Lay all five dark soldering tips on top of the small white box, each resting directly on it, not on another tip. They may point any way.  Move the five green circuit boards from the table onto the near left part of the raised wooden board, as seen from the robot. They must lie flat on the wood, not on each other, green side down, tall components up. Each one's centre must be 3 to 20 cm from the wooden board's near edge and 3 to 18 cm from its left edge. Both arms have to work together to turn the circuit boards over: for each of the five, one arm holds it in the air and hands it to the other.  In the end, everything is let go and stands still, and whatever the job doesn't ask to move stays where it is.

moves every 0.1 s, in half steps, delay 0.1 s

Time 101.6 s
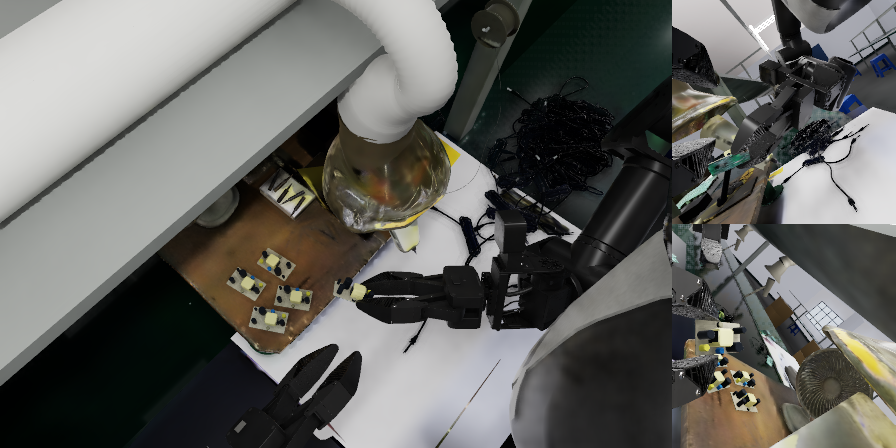C567 R504669298401510503509560579033e621635348 L502652276564514575448580529048e458562221

R470528538540514469490 Le500500486
R468528536540514469490 L499498504
R467528535540514469490
R467534532537514472490
R467534529534514475490
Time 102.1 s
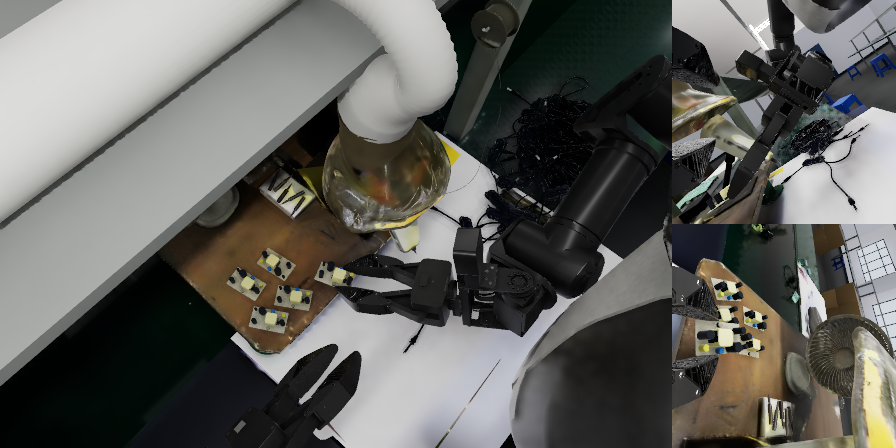C567 R497681308411536528536516592033e610634351 L501652276564515575448580529048e458562220

R476538524526510481490
R477532517514504489490
R487530513507502493490
R491520506
R496512501e509510489
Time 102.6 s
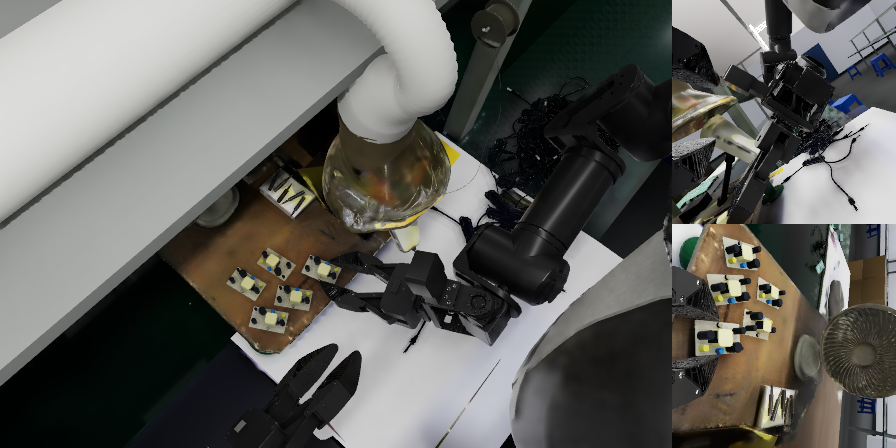C567 R492689312417541537541500591033e602635349 L501652276564514575448580529048e458562219

R500506500e510508490
hold
hold
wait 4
R500500500500500500514
R500502500500500500512
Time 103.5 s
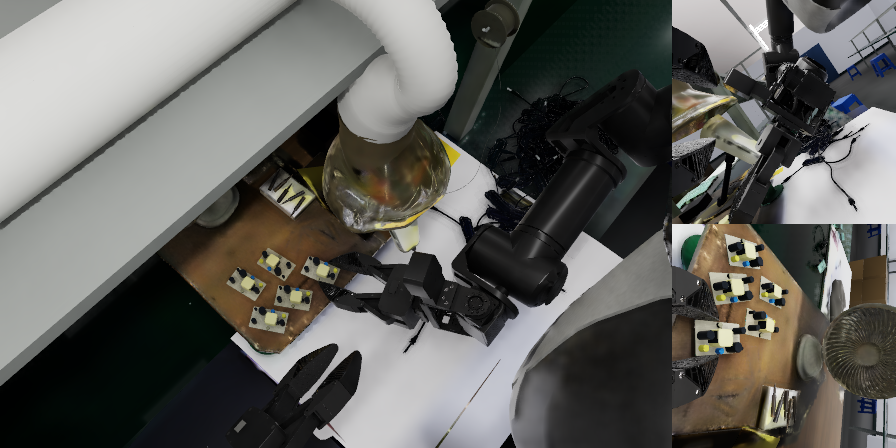C567 R492690312417541537541500591033e603636348 L502652276564514575448580529048e458562219

R500502500500500500510
hold
R501490499
R506476497
R506456497
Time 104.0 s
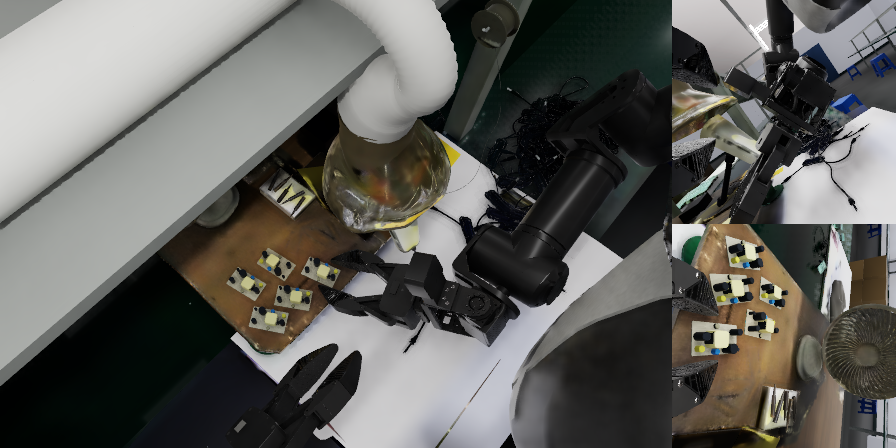C567 R493688312417541537541500591043e603636348 L502652276564514575448580529048e458562219

R507444499
R503444500499500501506e510494510
R500452500499500501506e510498504
R500476500
R500494500
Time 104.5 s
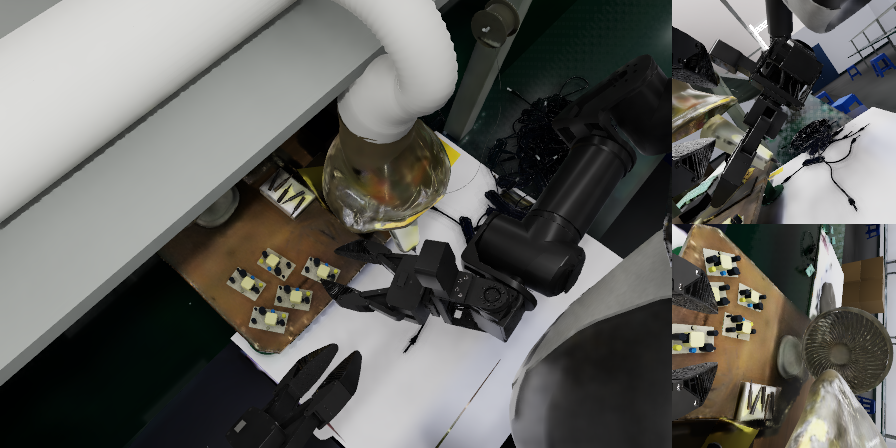C567 R493677311416541537541501591048e605634351 L502652276564514575448580529048e458562219

hold
hold
hold
hold
hold
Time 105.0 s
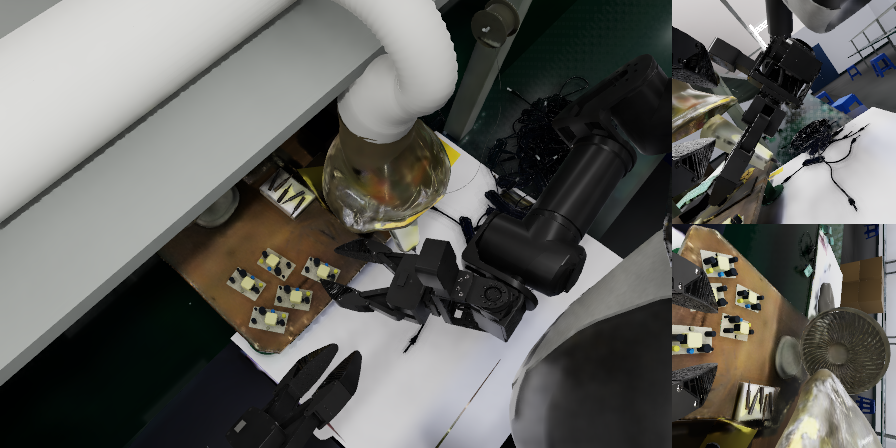C567 R494677311417541537541501591049e605634351 L502652276564514575448580529048e458562219

hold
hold
hold
hold
hold
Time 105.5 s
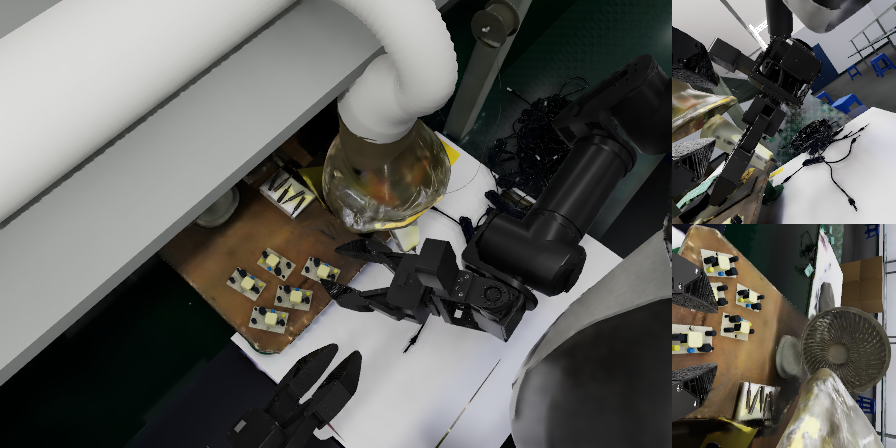C567 R494677311417541537541501591049e605634351 L502652276564514575448580529048e458562219

hold
hold
hold
hold
hold
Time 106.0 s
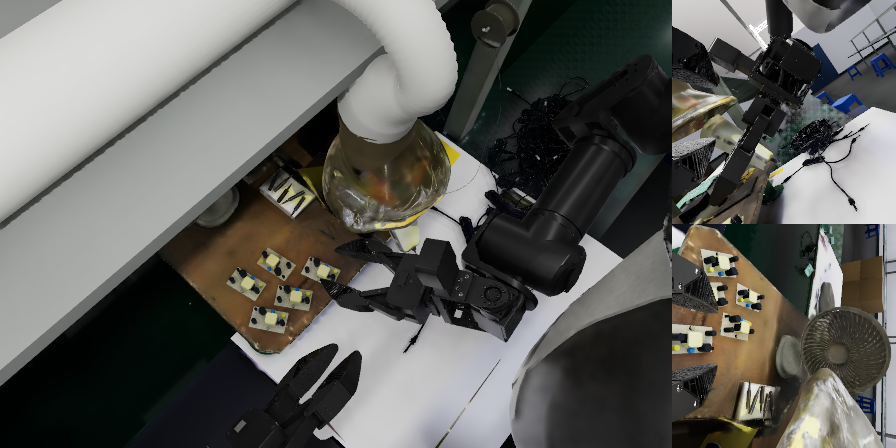C567 R494677311417541537541501591049e605634351 L502652276564514575448580529048e458562219

done
